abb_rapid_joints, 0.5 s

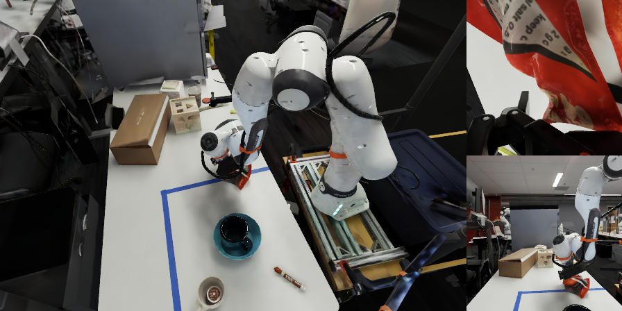R joints -2 30 -29 -135 -48 153 93, 356 -320 33, -29 -47 -84, 91 13 -39, 85. Camera 469 434 899, -11 -66 -74, -99 17 0
MoveAbsJ [-2.1,30.3,-28.7,-135.3,-47.7,153.3,93.4], vmax, fine, tool0;
g_MoveTo 84.8;

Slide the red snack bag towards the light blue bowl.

MoveAbsJ [8.7,23.3,-30.3,-146.6,-52.1,152.0,107.0], vmax, fine, tool0;
g_MoveTo 84.6;
